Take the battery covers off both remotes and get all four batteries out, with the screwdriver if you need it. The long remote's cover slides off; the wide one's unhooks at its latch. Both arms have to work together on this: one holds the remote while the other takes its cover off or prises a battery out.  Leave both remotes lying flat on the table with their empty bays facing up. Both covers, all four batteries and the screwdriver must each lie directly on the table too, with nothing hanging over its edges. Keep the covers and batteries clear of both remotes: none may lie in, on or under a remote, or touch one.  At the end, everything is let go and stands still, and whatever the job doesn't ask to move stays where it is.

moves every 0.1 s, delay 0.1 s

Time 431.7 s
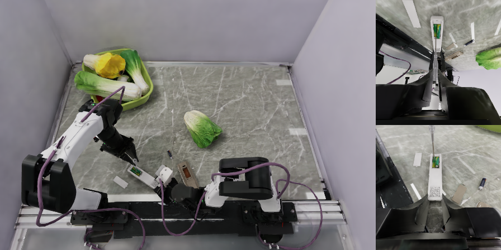C560 R472739322419532549551500586035 L458708336529594483553499585014

L501502498498501498490
L501504498497501496490
L502505497496501494490
L504506497496501492490
L504504499497501492490
L504502501498500493490
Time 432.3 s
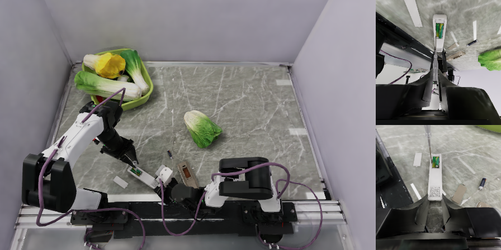C560 R472739322419532549551500586035 L459709334531593480553500585014

L503500503499500494490
L503499503500500495490
L502500503499501496490
L502500502499501496490
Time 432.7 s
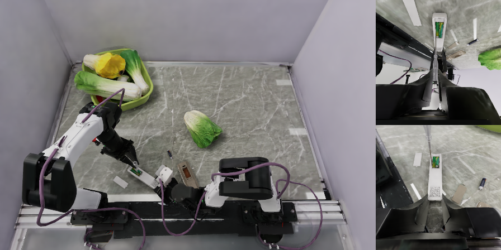C560 R472739322419532549551500586035 L459709334533592480553499585014

L502500502499501497490
L501499502
L501499501
hold
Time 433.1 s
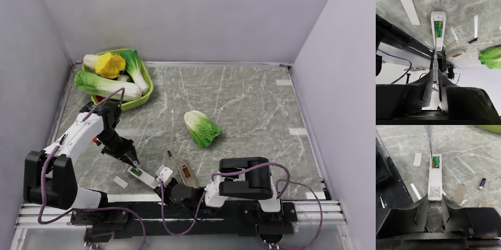C560 R472739322419532549551500586035 L459710334535591479554499584014

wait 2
L500501502
L500503502
L500502502
L500502501
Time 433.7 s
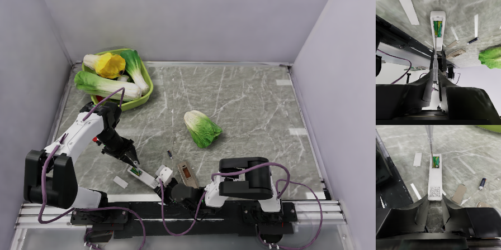C560 R472739322419532549551500586035 L459710335536591479554499584014

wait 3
L500501499
L501501498
L502501498
L502502497
L502502497
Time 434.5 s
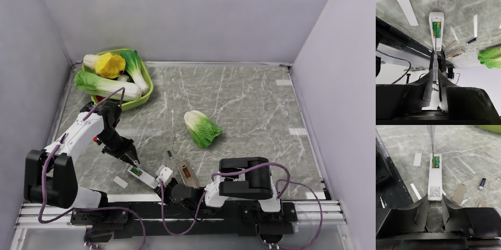C560 R472739322419532549551500586035 L460710335536591479554498584014

L503501497
L503502497
L502504497
L501507498
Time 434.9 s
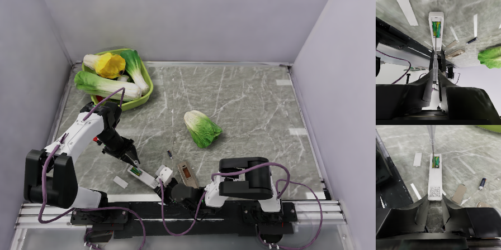C560 R472739322419532549551500586035 L460710335536591479554498584014

L501506498
L501504499
L501502499
hold
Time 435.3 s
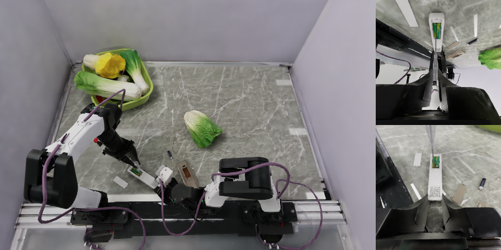C560 R472739322419532549551500586035 L460712335536591479554498584014

L501501498
L501501498
hold
L502502497502499503490
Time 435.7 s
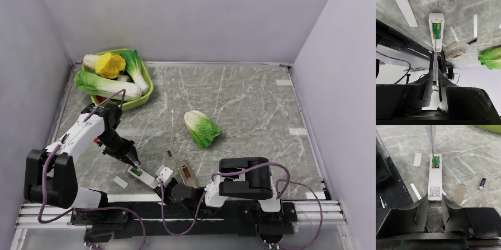C560 R472739322419532549551500586035 L460712335536591479554498584014

L504504497504499506490
L506504495506499509490
L508502494507499511490
L508503494508498512490
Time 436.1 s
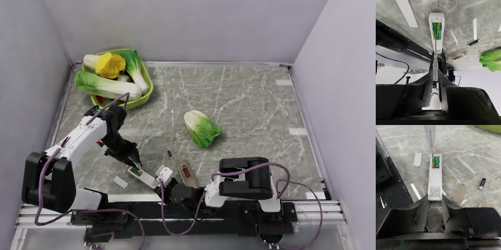C560 R472739322419532549551500586035 L462713333529594483555498583014

L508503495508497512490
L508504495508497512490
L508504496508497512490
L508504496508497513490
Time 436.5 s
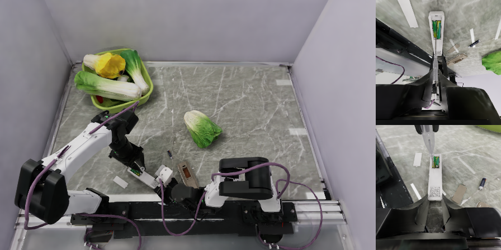C560 R472739322419532549551500586035 L465714331519598490556498583014

L508504496508496513490
L507504497508496513490
L506503498509496513490
L506502498509495513490
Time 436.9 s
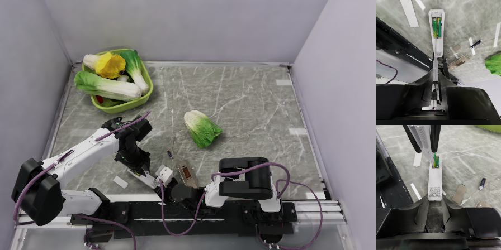C560 R472739322419532549551500586035 L468715329507600497557498582014

L507501499509495513490
L504500501507495509490
L502498504504496506490
L500495506502496503490
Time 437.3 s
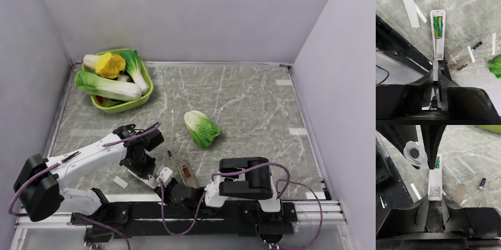C560 R472739322419532549551500586035 L470717327495600505556499583014

L500494505502498502490
L500494505
L500494504
L497491507499500497490
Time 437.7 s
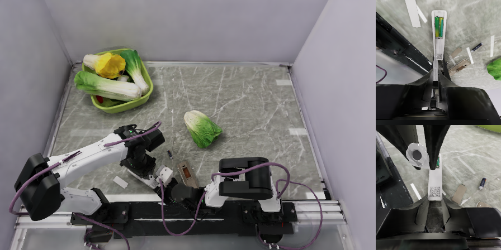C560 R472739322419532549551500586035 L470717327495600504555499584014

L493489508496500492490
L490489508494500489490
L489488506492502486490
L492486503492505484490
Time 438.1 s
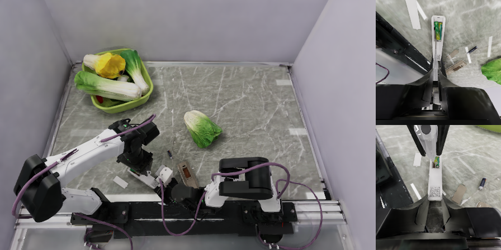C560 R472739322419532549551500586035 L468715330499600501550500586014

L493486502491506482490
L493485503492506482490
L494484503492507481490
L495484503492507481490
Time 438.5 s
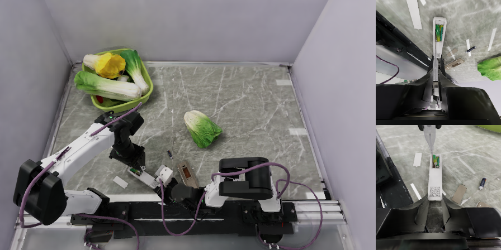C560 R472739322419532549551500586035 L463712333514599492549501587014

L495485502492507481490
L495486502492507481490
L494486502492506481490
L498488500495506485490
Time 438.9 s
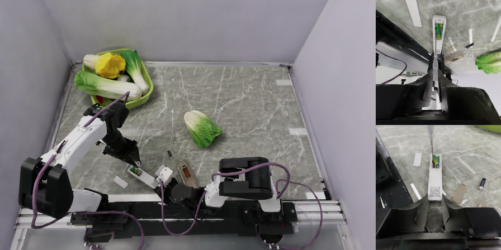C560 R472739322419532549551500586035 L460709335525595484549501587014

L501491498497506488490
L504493496499505492490
L504494497500504493490
L503495499500502495490
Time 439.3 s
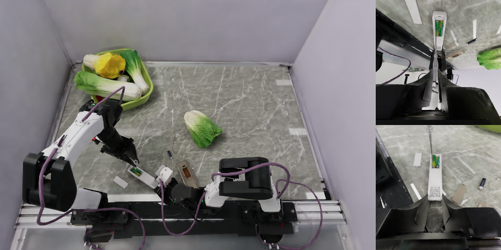C560 R472739322419532549551500586035 L459708335532593480552501585014

L503495500501502495490
L502496500500501496490
L502497501
hold
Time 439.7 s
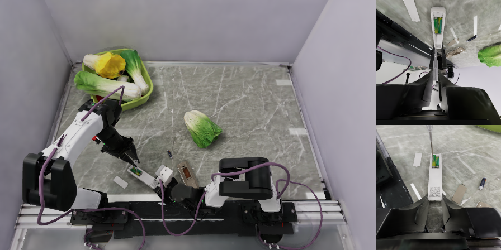C560 R472739322419532549551500586035 L460706334535591479553499585014

hold
hold
hold
hold
